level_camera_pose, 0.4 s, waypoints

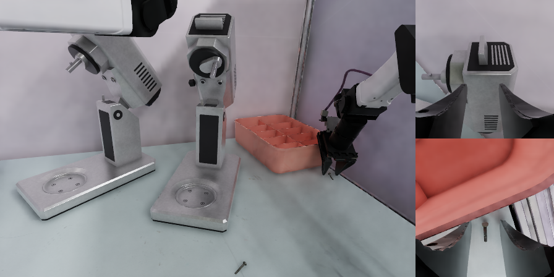R 378 382 695, 2 87 49, 100 0 -4, 34. L -212 -30 592, -80 -8 59, 51 -59 62, 36. Camera 399, 1 38 92, 100 -2 0
R595595424502587549600500496034 L447492398420492559551441562036

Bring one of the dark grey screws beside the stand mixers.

R594593424502587549600500495000
